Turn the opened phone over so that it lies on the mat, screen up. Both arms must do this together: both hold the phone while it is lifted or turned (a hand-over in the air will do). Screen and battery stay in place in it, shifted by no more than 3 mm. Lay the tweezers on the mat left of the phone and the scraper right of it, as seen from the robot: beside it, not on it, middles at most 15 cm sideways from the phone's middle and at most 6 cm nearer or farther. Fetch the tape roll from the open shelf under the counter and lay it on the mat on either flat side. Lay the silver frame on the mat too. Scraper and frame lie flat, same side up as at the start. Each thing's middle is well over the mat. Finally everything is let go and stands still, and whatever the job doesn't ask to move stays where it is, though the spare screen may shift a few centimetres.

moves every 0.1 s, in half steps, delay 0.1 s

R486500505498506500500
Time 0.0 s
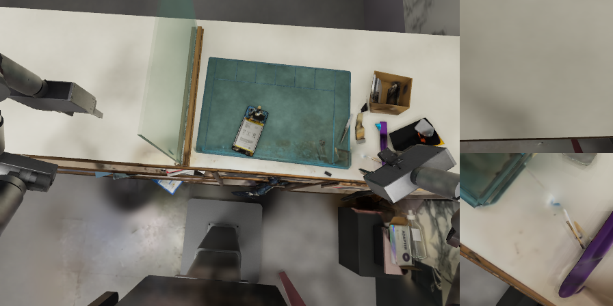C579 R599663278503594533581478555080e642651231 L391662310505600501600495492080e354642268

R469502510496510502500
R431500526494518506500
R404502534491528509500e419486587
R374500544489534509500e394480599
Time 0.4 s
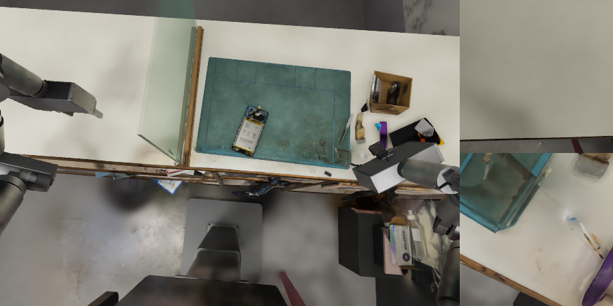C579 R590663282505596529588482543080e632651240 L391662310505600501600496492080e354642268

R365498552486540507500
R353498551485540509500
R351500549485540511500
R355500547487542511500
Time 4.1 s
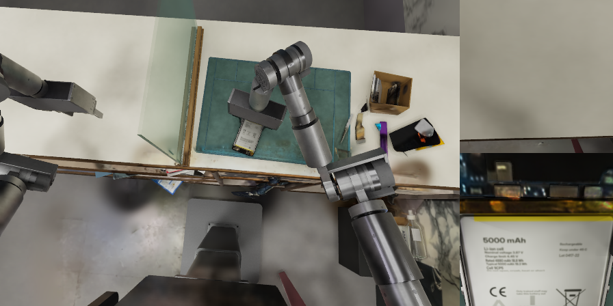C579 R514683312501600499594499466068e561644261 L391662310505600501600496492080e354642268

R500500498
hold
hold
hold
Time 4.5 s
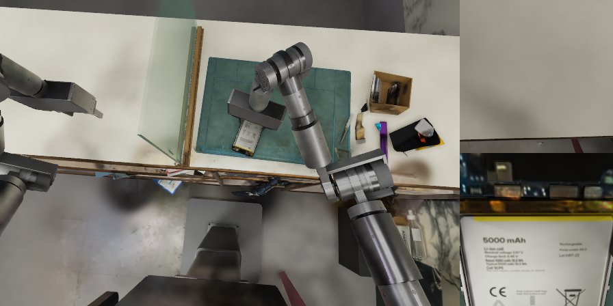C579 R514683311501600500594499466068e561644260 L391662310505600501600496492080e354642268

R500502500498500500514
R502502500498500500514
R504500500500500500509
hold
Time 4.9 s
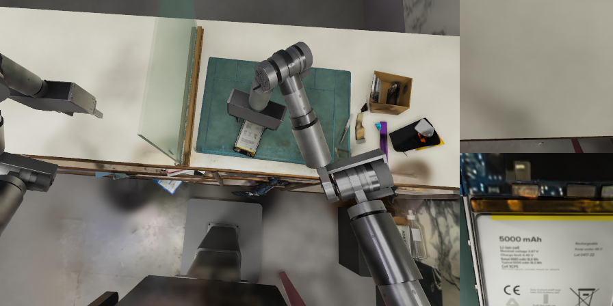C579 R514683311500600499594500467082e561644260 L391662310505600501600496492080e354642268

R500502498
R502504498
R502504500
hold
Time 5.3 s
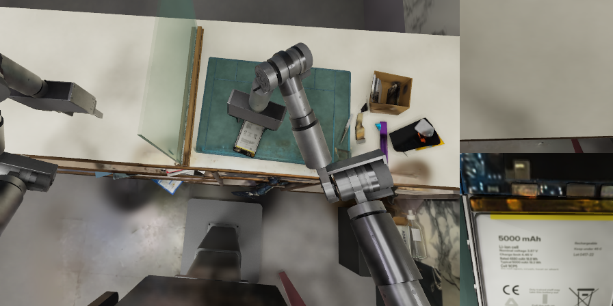C579 R514683311500600500594500467081e561644260 L391662310505600501600496492080e354642268

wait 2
R500494498
R500486498
R504488500500502500500
R506494500
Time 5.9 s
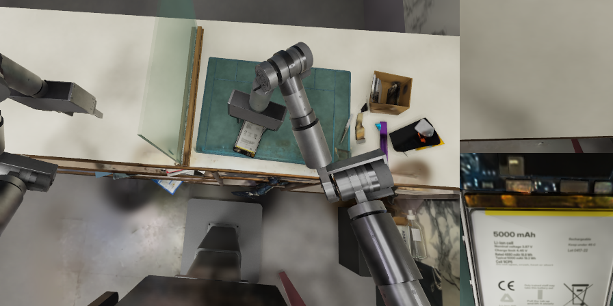C579 R514682310501600499594499466081e561644260 L391662310505600501600496492080e354642268

R508500498
R512502497
R508502498
Re494504496
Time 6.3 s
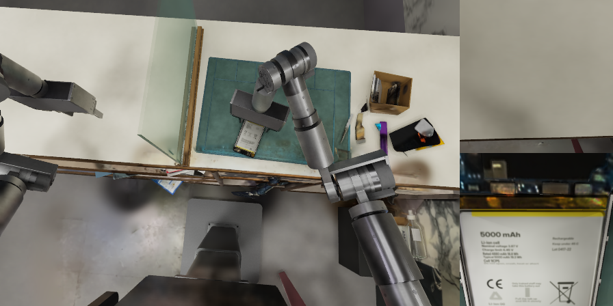C579 R516682310501600499594499466081e562645260 L391662310505600501600496492080e354642268

hold
hold
hold
hold
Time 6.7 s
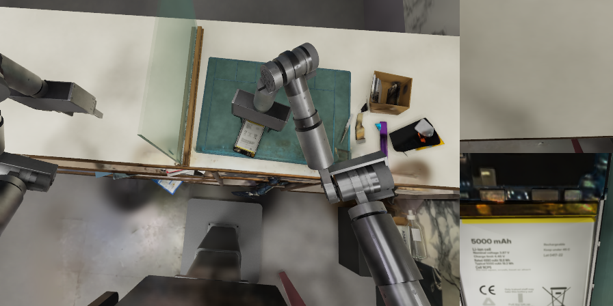C579 R517682310501600499594499465081e562645260 L391662310505600501600496492080e354642268

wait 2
R498500502
R494500502
R496502502
R498506500
R500508500
R500508500
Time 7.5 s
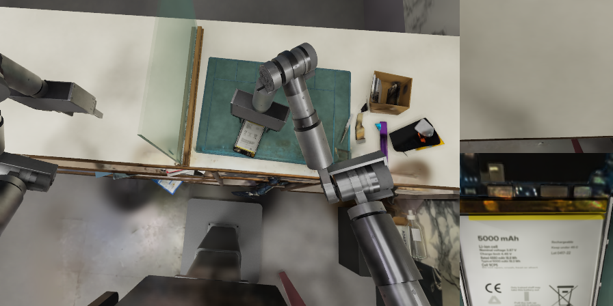C579 R516682310500600499594499465081e561645260 L391662310505600501600496492080e354642268

R500506500
hold
hold
hold
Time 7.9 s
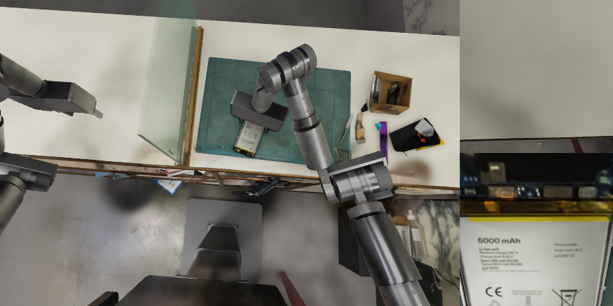C579 R516683310500600499594499465081e561645259 L391662310505600501600496492080e354642268

R500502500
R500506500
R500504500
hold
R500500500500502498460
R500500500500502498460
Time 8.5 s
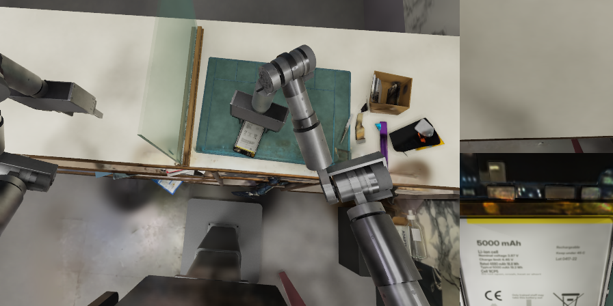C579 R516684310501600499594499465072e561646259 L391662310505600501600496492080e354642268

R500500500500500500460
R500500500500500500460
R500500500500500500460
hold
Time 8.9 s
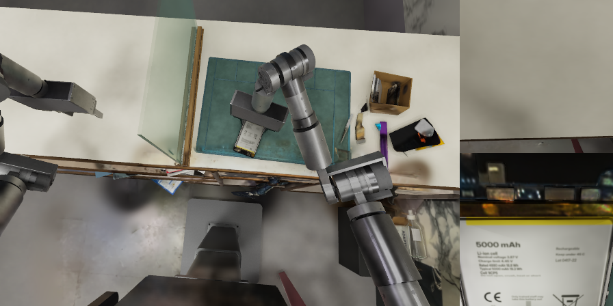C579 R516684310501600499594499465072e561645259 L391662310505600501600496492080e354643268

R500490500 L509500489498500494500
R500480500 L519500481493502488500
R502458500502500504490 L540502459484502475500e477504485
R504438500504500506490 L558504440480502463500e468510476
R512440495509502515490 L567504420473504454500
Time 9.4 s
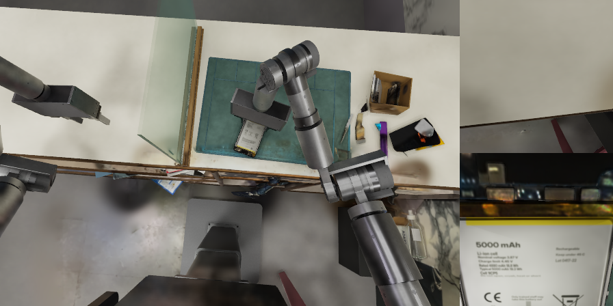C579 R516677310499600500594500466072e563645260 L400662301522597491597477491080e353646265

R519446491512502527490 L584504405466506442500
R533462486516504539490 L594506402466504438500e498574428
R541470481521506547490 L602510402466500436500e504586410
R545478477521506549490 L598518404468496438500
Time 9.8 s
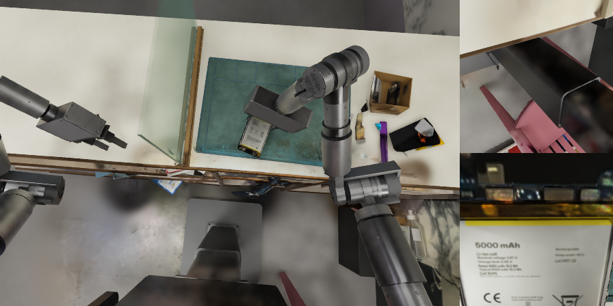C579 R520667307477597510590525466072e570651257 L418662283557577471580440498080e353658254

R547478477521504551490 L602522407472492436500
R547480477521504551490 L613522409476488435500
R547480477521506551490 L617524415476482435500
R545480477521506549490 L619528422480476437500
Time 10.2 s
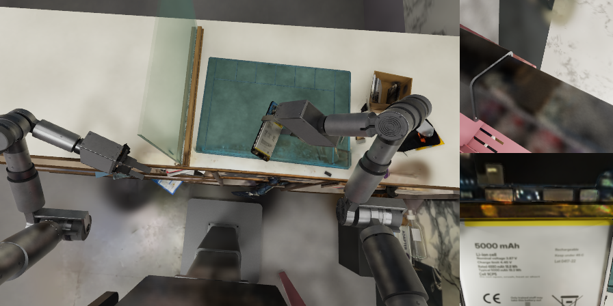C579 R529660303439574528569567473072e581669238 L444666263589530466537409517080e369680221

R545480477519506551490 L622530430482470437500
R545480475519506551490 L631524444486464441500
R545482475519506549490 L636518460489460449500
R544480473517506551490 L641498483494460462500e622470360
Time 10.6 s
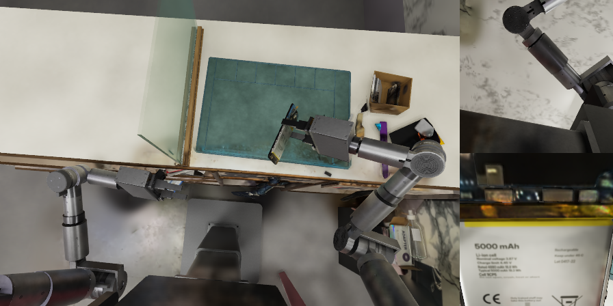C579 R538653299418540541538592486072e582680218 L472671253599487491489404525080e396686185

R543478475517504551490 L643484505499462476500e600462400
R537482480515504541490 L634470522505466490500
R529490482510504531490 L628458536506468500500
R519490489507502522490 L621446553511470509500e512500497
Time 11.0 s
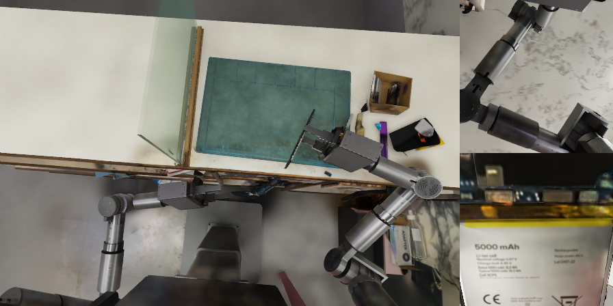C579 R544649295411511545510599497072e577684205 L497667258596478515476405518080e415681169

R512494493503500514490 L615446551511476515500e500512526
R506496496502500508490 L610440557513478521500
L606436562515478523500
L598436558515480521500e516516595
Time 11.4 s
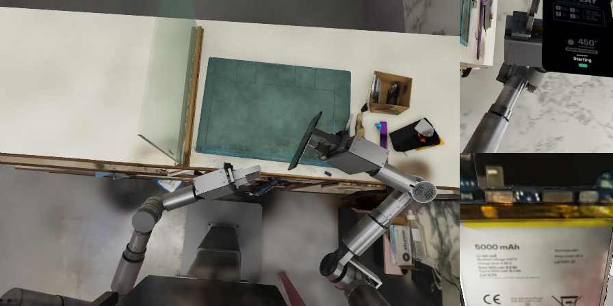C579 R546647293411501546501600500072e575685202 L523656275592492537489401505080e419682176

L589442553513484519500e511512612
L564458534513490515500
L539472520509494509500
L519488511e500502534
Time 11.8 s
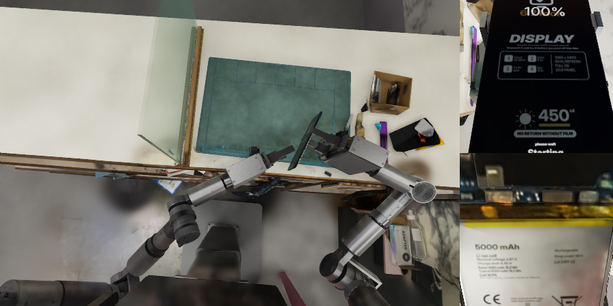C579 R546647293411501546501600500072e575685202 L535648283589498545499400499080e422684190

L506494502e495502518
hold
hold
hold
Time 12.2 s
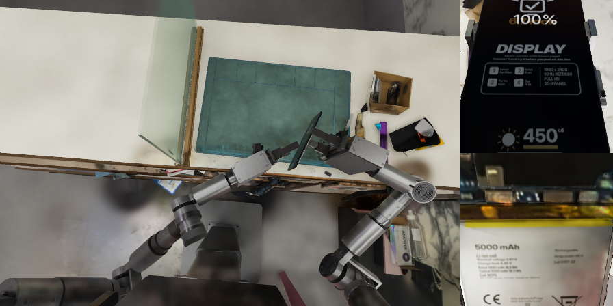C579 R547647293411501546501600500072e575685202 L537646284589498546499400499080e423684194

L504504502500502502500
L508508505
L519504509
L529502508e500500534
L527500508e496500538
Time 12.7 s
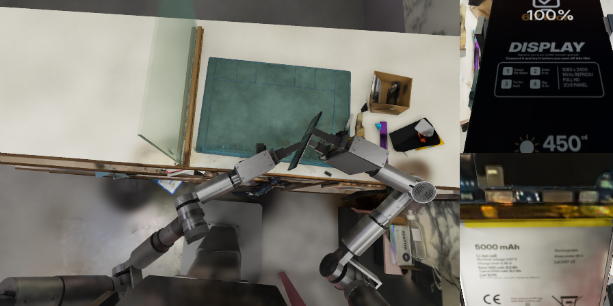C579 R547647293411501546501600500072e574685202 L540648285589500546500400499080e423683196

L523496509
L512500505500500502460
L504498502500500500460
L502498500500500500460e487504517
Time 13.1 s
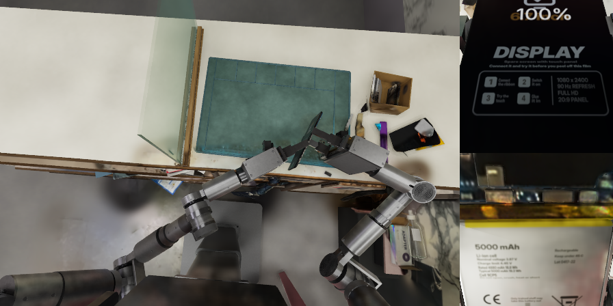C579 R547648293411501546501600500072e575685202 L544647286589500545500400498072e423683201

L500502500500500500460e487504517
L500502500500500500460
hold
hold
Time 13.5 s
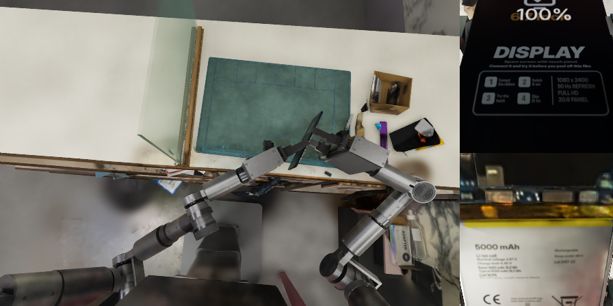C579 R547648294411501546501600500072e575685202 L544647286589500546500400498072e422683203

hold
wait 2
R500500500500500500514
R500500500500500500510
R518500493500500500506 L487500509e476506526
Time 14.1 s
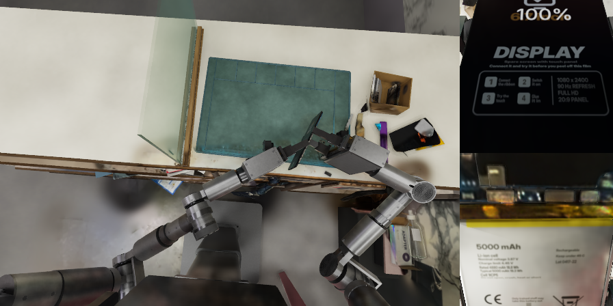C579 R547648293411501546501600500083e576685202 L544648286589500546501400499072e421684205

R533500484 L471500516502500502490e458510539
R571504478502498492500 L470512526513504517490
R600508472503494484500 L474522534522504531490
R618516497508484465478 L482524539533504546490
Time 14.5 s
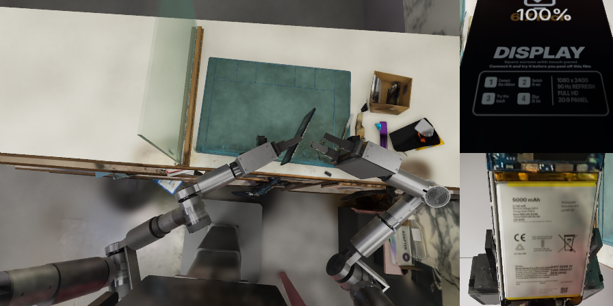C579 R559648288410505543505600501082e587683205 L538651291589507545512401492072e414683216

R627520520513476447478 L488530541538506556490
R632514536514472437492 L491526543542508558490
R635514540516470433500 L492528541542508560490
R631514538516468433500 L493526543540506560490e517454579
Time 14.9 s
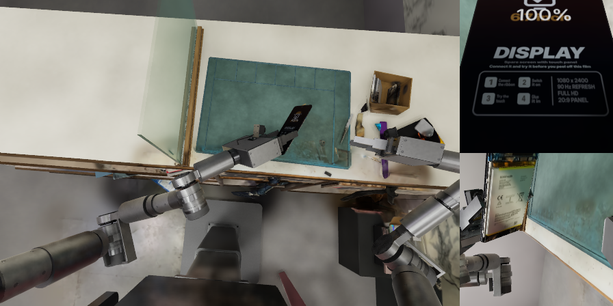C579 R582653292410535527539591513061e614674219 L536658298584530545547418468072e410678235

R627512538516470433500 L493524543540506560490e532456560
R625510538514470435500e607390547 L494524538540508558490
R626510536514470435500e594394536 L494526538540508558490
R632514534514470433500 L493528543540506556490e556478501
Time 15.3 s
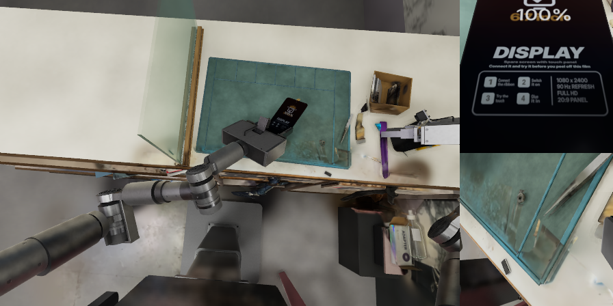C579 R607657299432572513571560537060e638653232 L533666308567551554574460445072e415669249

R628510534514470433500 L498530536533506552490e559490480
R628510536514470435500 L501544522520504535490
R628512536514470439500 L503552510511502515490
R606532528511478455500 L498550506504500508490e504522466
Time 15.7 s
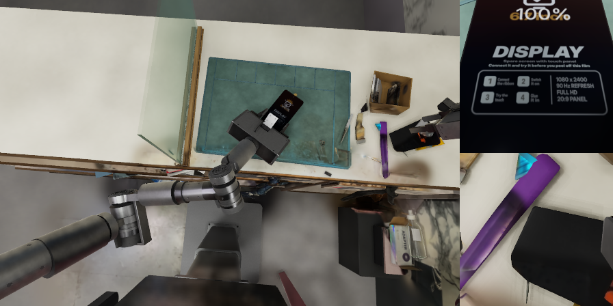C579 R635662307472595511578516560060e648638236 L532674314552557563578497438072e424666248

R587550521506488472500 L498542498e506522464
R559552508501494486500 L500528496
R528542500 L500522498
R512524499e486518501 L500512500500500500514
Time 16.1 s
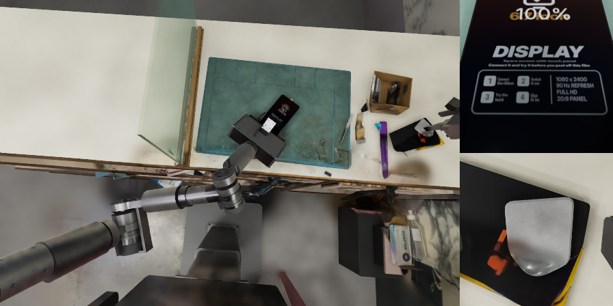C579 R651671311490599514574499567060e652636234 L532682314551558564578500437072e424670242

R504508498e482514507 L500504500500500500509e510510475
R494502502 L500500500500500500505e513508477
L502502496
hold
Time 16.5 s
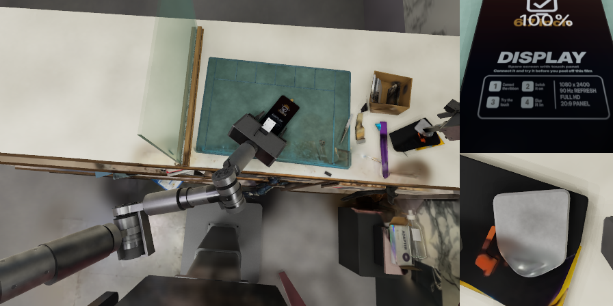C579 R652672311490599514574499567060e650638234 L532682315551557564578500438081e425671240

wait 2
L496484494
L491468489
L480452467500504492500
L470442444499506484500
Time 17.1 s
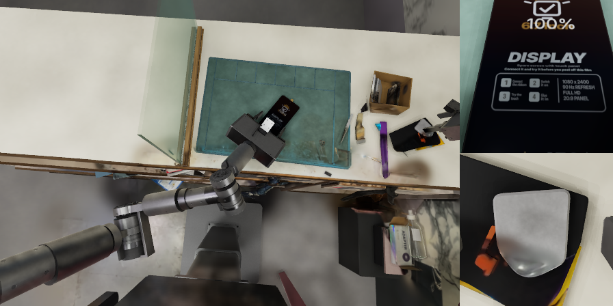C579 R652672311490599514574499567060e650638234 L530677313552557564578499438081e423672238

L453464413498510470500e433560428
L441490389496514460500e402582378
L430514376491514458500
L426516372493512458500
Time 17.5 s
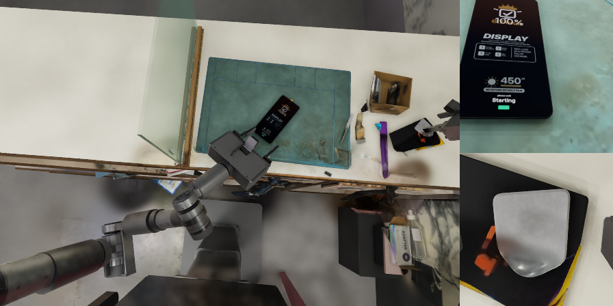C579 R652672311490599514574499567060e650638234 L520668291572539557568476430081e406683217

L409530383494506466500e376536315
L397542396494498474500
L383554417495488486500
L378564431496484496500
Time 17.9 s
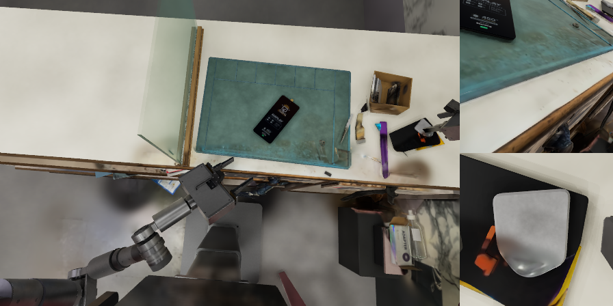C579 R652672311490599514574499567060e650638234 L499673270578524558562461432081e380688188

L375566450500480506500
L373572460503476516500
L374570474503470518500
L371574480499468520500
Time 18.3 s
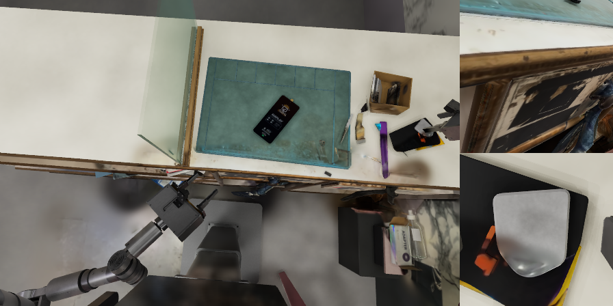C579 R652672311490599514574499567060e650638234 L472684264564525573576466445081e356680171

L371572486499466520500
L373572490499464520500e506440375
L371572492499464522500e504448406
L371568494497466520500
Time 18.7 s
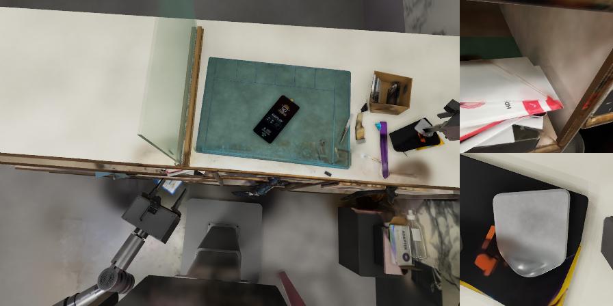C579 R652672311490599514574499567060e650638234 L448696263542532585590477464080e352670151

L370562502497470522500
L368558508497474520500
L371548516495480518500e443480520
L369544522493482518500e434482534
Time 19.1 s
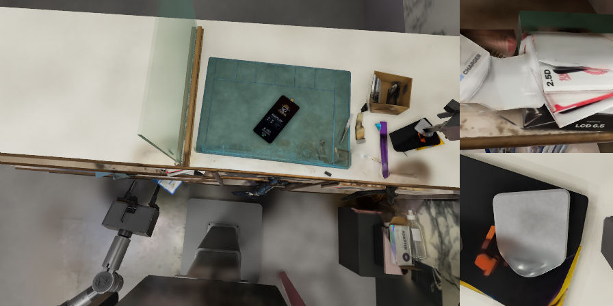C579 R652672311490599514574499567060e650638234 L420709264517538591598490486080e348663144

L372536534493488516500
L372532538493492514500
L369526546491494515500
L371522552489496515500
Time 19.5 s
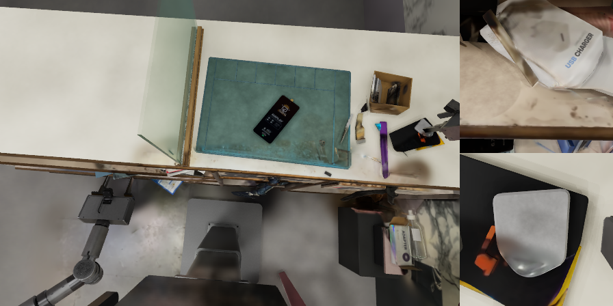C579 R652672311490599514574499567060e650638234 L388719272502547588600502496080e331656154

L373514560489500513500e397442587
L376510562487504511500e392426601
L386506563487508511500
L393506559487506509500
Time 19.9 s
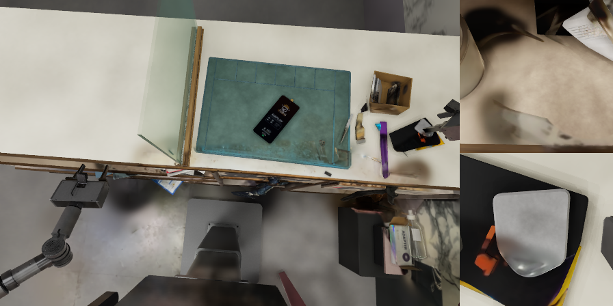C579 R652672311490599514574499567060e650638234 L366722283500555584600507496080e315647168

L424502543490506507500
L452498527494504506500
L477500511
L494500502
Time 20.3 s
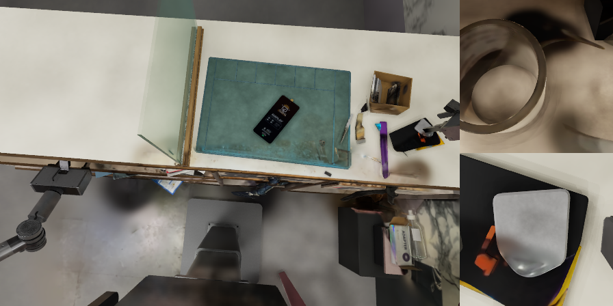C579 R652672311490599514574499567060e650638234 L351723291500560580599511492080e305635179

hold
hold
hold
L501514512502500498466
L501528524504500498466
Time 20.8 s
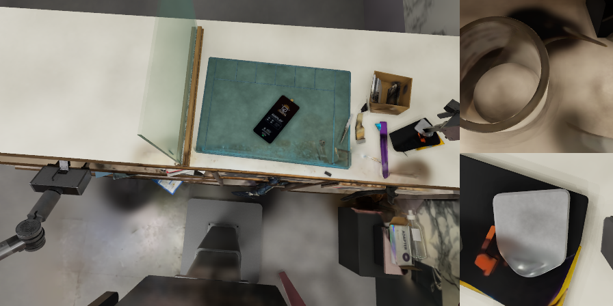C579 R652672311490599514574499567060e650638234 L351724291500560580599511492071e305636180

L500536536504498500485
L500542540
L501542544
L499542544
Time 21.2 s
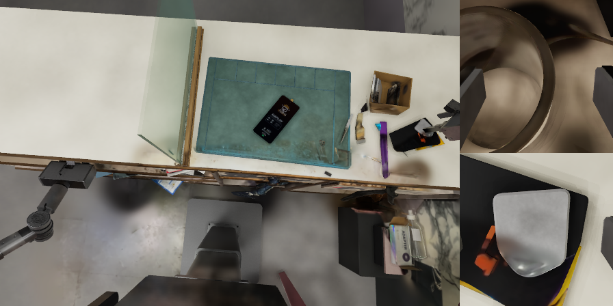C579 R652672311490599514574499567060e650638234 L351732298500559581599511492047e309644182

L498532538
L498528532
L499514518502500498460
L500504508502500498460
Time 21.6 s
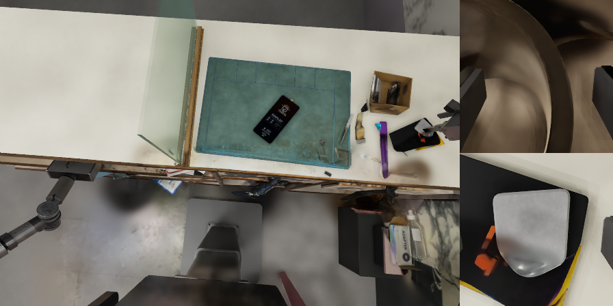C579 R652672311490599514574499567060e650638234 L350739305500558581599511492037e313651186

L502502500500500500473
L500500500500500500488
L500500500500500500489
L500500500500500500489
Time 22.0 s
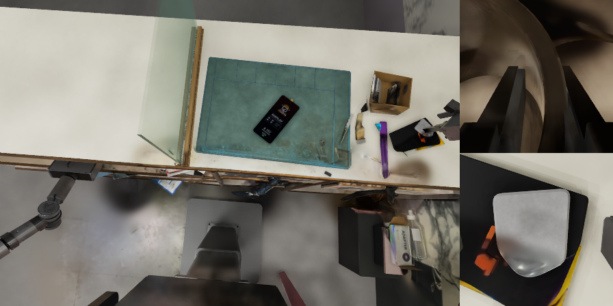C579 R652672311490599514574499567060e650638234 L351739305501558581599510492012e314651185

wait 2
L501488488
L503474476
L531468450503506514490
L558464430505510524490
L587468412506514528490
